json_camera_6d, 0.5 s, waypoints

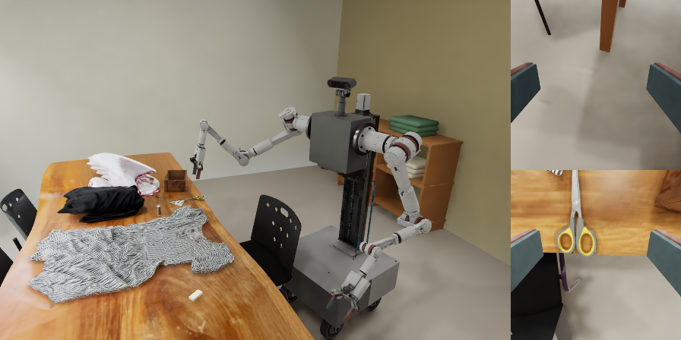R -360 41 2025, -21 94 26, -39 -32 87, 78. L 325 592 1361, -61 76 -21, -60 -28 75, 78. Base. Camera 858, 0 -94 -34
{"right": {"position": [-0.360, 0.041, 2.025], "rotation": [-0.899, -0.080, -0.430, -0.386, -0.318, 0.866], "gripper": 0.078}, "left": {"position": [0.325, 0.592, 1.361], "rotation": [-0.511, -0.581, -0.633, -0.602, -0.283, 0.747], "gripper": 0.078}, "base": [0.000, 0.000, 0.000]}

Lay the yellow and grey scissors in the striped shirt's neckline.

{"right": {"position": [-0.361, 0.041, 2.025], "rotation": [-0.897, -0.096, -0.431, -0.381, -0.323, 0.866], "gripper": 0.078}, "left": {"position": [0.325, 0.593, 1.361], "rotation": [-0.513, -0.582, -0.631, -0.602, -0.280, 0.748], "gripper": 0.078}, "base": [0.024, 0.006, 0.018]}
